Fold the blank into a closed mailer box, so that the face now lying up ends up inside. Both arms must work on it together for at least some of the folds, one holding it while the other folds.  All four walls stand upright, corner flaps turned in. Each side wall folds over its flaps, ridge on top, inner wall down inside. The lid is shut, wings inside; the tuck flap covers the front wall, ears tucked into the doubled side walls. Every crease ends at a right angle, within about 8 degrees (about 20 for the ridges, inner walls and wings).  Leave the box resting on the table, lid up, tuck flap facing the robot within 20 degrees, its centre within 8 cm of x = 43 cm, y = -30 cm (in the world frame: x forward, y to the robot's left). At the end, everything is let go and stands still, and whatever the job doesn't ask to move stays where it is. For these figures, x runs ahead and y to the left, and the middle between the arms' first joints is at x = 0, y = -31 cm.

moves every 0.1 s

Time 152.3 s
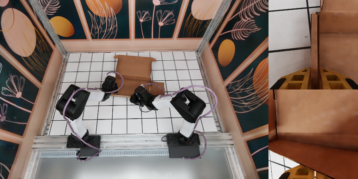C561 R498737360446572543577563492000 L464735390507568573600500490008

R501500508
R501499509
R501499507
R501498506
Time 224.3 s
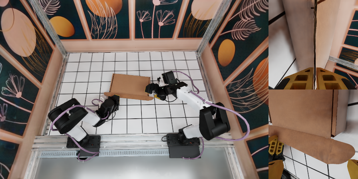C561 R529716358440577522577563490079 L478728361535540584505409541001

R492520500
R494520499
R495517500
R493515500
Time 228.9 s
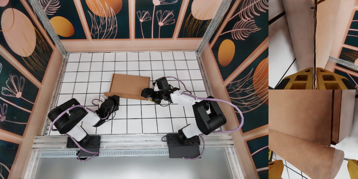C561 R523727357440577524577563490079 L478727361535540584505409541001

R502500494
R501503494
R500504495
R501504496
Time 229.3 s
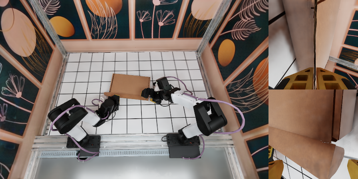C561 R523726356440576523577563491079 L478727361535540584505409541001

R501503497
R501502498
hold
hold
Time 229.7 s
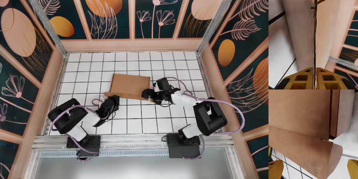C561 R523727355440577522577563491079 L478727361535540584505409541001

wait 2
R506488504
R512475507
R509471515501501498500
R499470522502500497500
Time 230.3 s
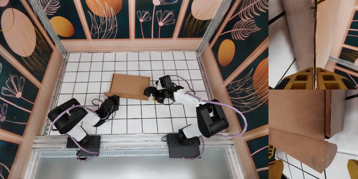C561 R527722358441577523577563489079 L478727361535540584505409541001

R491483523501499494460
R489498523498499491460
R491513521497500487460
R492519519497500486460
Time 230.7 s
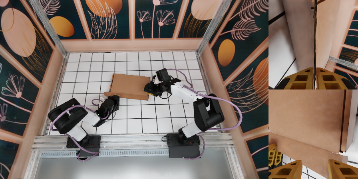C561 R523719364444580521580559490019 L478727361535540584505409541001

R496519515499501487469
R498519513500501488493
R500519510501501491500
R500519509502501493500
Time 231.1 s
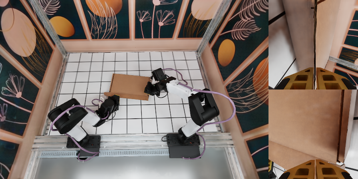C561 R522725366450585519584552488000 L478727361535540584505409541001

R500517509502501495500
R499517509503501496500
R499517507502500496500 L500501499500500500525
R499517506502500496500 L500501499500500500525
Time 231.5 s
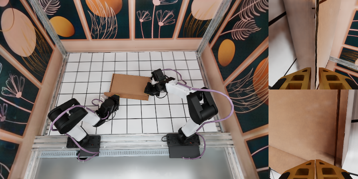C561 R522727367451585519585552488000 L478728361535541584506409542016

R499514506502500496500 L500500500500500500518
R499512505502500497500 L500498501
R499510505502501497500 L494490486
R499510505502501497500 L488482470
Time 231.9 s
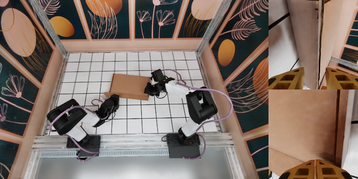C561 R522728367451585519585552489000 L477727358536542583506410542025

R499509505502501496500 L477478477498507495500
R499509505502501496500 L467482495494513493500
R500508504501501497500 L460492510488521492524
R500505504 L468499505485534492524
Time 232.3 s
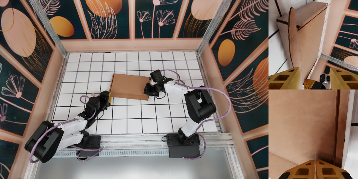C561 R522730367453586520586550489000 L462719360542540582498410544042

R501502503 L492499497486545494513
L510486497492551494500
L518482497500552502531
L517485495506549510531
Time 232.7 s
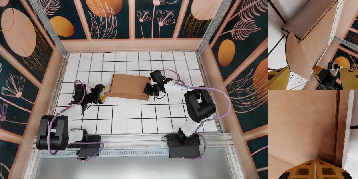C561 R522730368453586521586549489000 L458718364568548556516416552071

L513489493510546516517
L506494495510542519500
L501498495510540521500
L499501495510539522500
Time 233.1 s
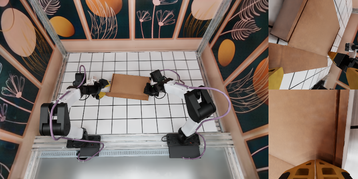C561 R522730368453586521586549489000 L460714367575558533550418530079

L498502493510538523500
L498504493509537524500
L497506492507531521500
L498507491505526518500
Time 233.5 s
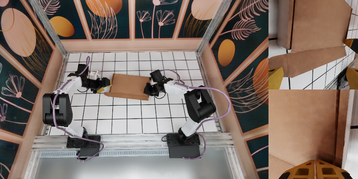C561 R522730368453586521586549489000 L460713369569570518571429501079

L496507490502517512500
L497505492500511508500
L498503495499506504500
L499502498499504503500
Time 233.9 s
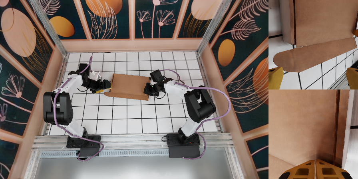C561 R522730368453586521586549489000 L459715367566575512576435493079

L500501500499503502500
hold
hold
hold
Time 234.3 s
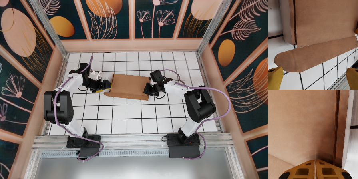C561 R522730368453586521586549489000 L459715367565576510576436491079

hold
hold
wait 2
L504511501
L509522501
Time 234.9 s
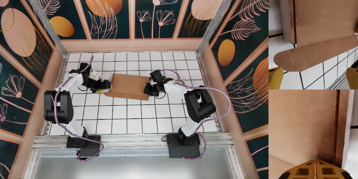C561 R522730368453586521586549489000 L460716367565576509576436491079

L508521501
L503522498
L498519497
L498520495
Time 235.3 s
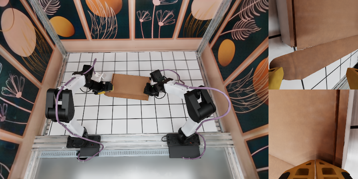C561 R522730368453586521586549489000 L461721366565576508576436490079

L500521493
L503519494
L506517495
L506512497
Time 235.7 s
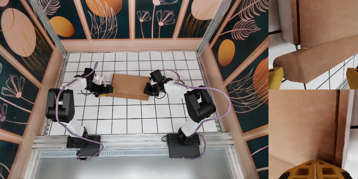C561 R522730368453586521586549489000 L462725364564576507576436491079

L505510498
L505509499
L505509497
L506509497
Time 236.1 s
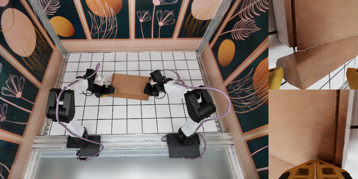C561 R522730368453586521586549489000 L464727363564576508576436490079

L506508497
L505507498
L504506498
L501506498
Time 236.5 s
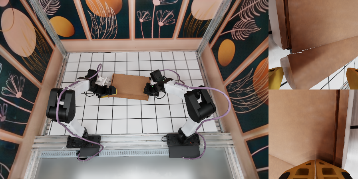C561 R522730368453586521586549489000 L466727363564576508576436490079

L500505498
L499505497
L499505497
L499505497
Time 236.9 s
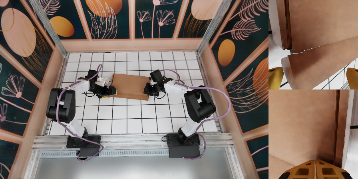C561 R522730368453586521586549489000 L466728363564576508577436491079

L499503498
hold
L500497502
L500497502
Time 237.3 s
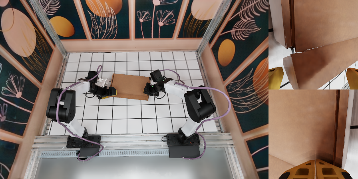C561 R522730368453586521586549489000 L466729362564576509577436492079

L500497501
L500498500
L500498500
hold
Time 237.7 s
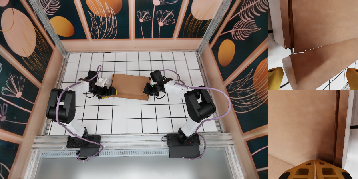C561 R522730368453586521586549489000 L466729363565576509576436492079

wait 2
L493493501
L486487502
L483478502500501502500
L482470504501501503500
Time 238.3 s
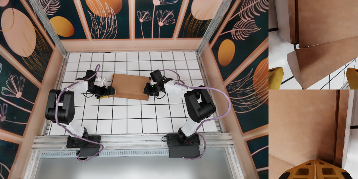C561 R522730368453586521586549489000 L464726363564576510577437492079

L490472504501502505460
L497480501501502506460
L500493498499501507460
L502501497499501508460
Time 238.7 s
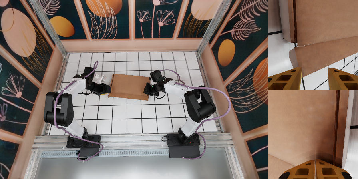C561 R522730368453586521586549489000 L462721364560579511580441490020

L504506502497502506468
L504509506496502504492
L501514504497500502500
L500520499497499501500
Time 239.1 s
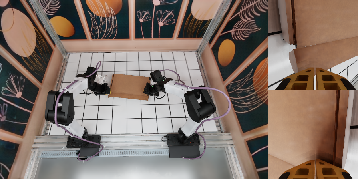C561 R522730368453586521586549489000 L463723364557581510582444489000

L500521495500498501500
L500523494502497500500
L500518498506495500500
L500511504510494499500
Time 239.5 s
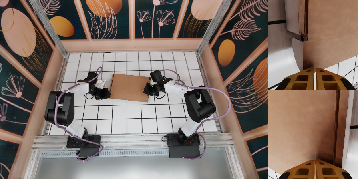C561 R522730368453586521586549489000 L463731359556582511583444492000

L501505509513493499500
L502504512514492498500
L502505513514492498500
L502505514514492498500
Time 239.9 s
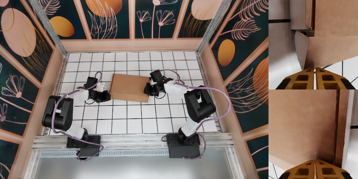C561 R522730368453586521586549489000 L463734359556580523582444492000

L502503516514492499500
L502501517515492499500
L502498516512494499500
L501496515509496499500
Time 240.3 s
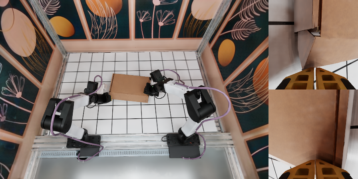C561 R522730368453586521586549489000 L463736360555577533583444492000

L501494514507497499500
L501495511505498499500
L500497508503499500500
L500497506
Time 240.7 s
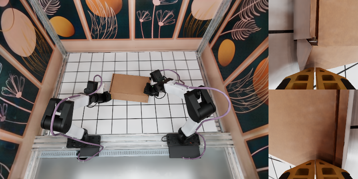C561 R522730368453586521586549489000 L463735362555575536582444492000

L500498505
L500498504
L501498504
L501499503
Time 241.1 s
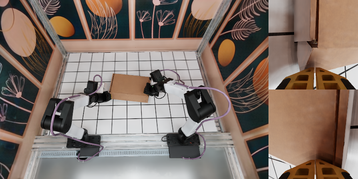C561 R522730368453586521586549489000 L463735362555575537583444491000

L501499502
L501499502
hold
hold
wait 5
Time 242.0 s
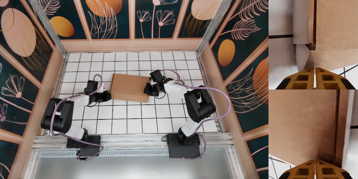C561 R522730368453586521586549489000 L463735363555575538583444491000

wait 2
L500504502503498499500
L501506505507495499500
L501509506511493499500
L499512503512491499500
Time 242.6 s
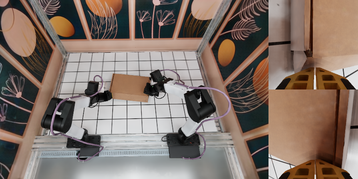C561 R522730368453586521586549489000 L464735365554571545582444489000

L497511505513489498500
L497507510515488498500
L497503512516488498500
L497500513516488498500
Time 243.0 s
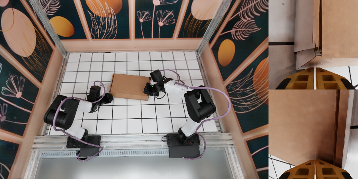C561 R522730368453586521586549489000 L465739366551565556583444490000

L496497512515489498500
L496496510514490498500
L495495508512492498500
L495496506510493498500
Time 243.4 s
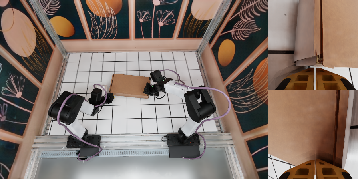C561 R522730368453586521586549489000 L465740369547558566582444490000

L495496503507495499500
L495496501505496499500
L495497499504497500500
L495499497503498500500
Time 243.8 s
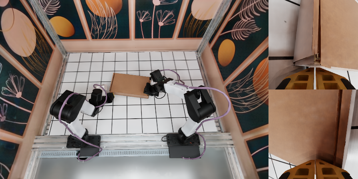C561 R522730368453586522586549489000 L465738371546555570582444490000

L495500496
L495501496
L497502497
L498502498
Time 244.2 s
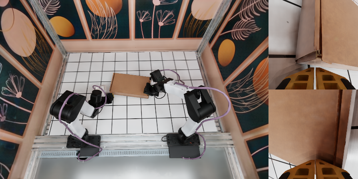C561 R522730368453586522586549489000 L464738370545554571582444490000

L499501499
L499502499
L499502499
L499502499
L500502499
L500502499
L500502499
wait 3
R502489499 L496497492
R504478497 L492493485
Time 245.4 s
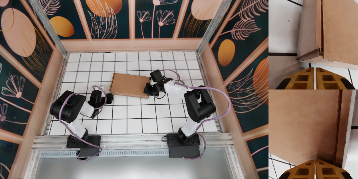C561 R522730368454586521586549489000 L464739368545554571582444491000

R507471494503501501500 L486486482499501500500
R509465491506502502500 L483478485499501499500
R512463489514507505500 L482476488496504498540
R513465488521511507500 L483481484492508498540
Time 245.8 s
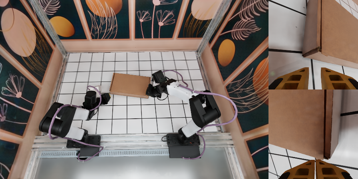C561 R527727362457587523587547486000 L457731366544552573582443492026

R514470484525514509540 L484484482488511497540
R511469489528515511540 L487481484487513497531
R502468502525511511540 L496483489491512497524
R500467506524510511531 L500483489492512497509
